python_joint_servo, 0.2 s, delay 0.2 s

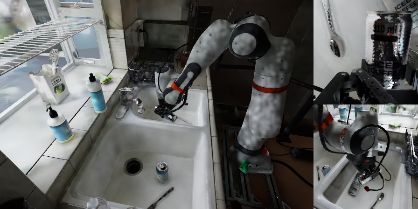R joints -11 12 -8 -139 -10 151 18, 457 -180 -84, -6 -12 -99, 48 87 -13, 57. Camera 308 615 666, 19 -74 -64, -97 -25 0
arm.servo_j([-0.199, 0.205, -0.137, -2.420, -0.181, 2.629, 0.322])
arm.gripper.move(0.057)

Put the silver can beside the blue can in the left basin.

arm.servo_j([-0.184, 0.174, -0.151, -2.431, -0.217, 2.586, 0.353])
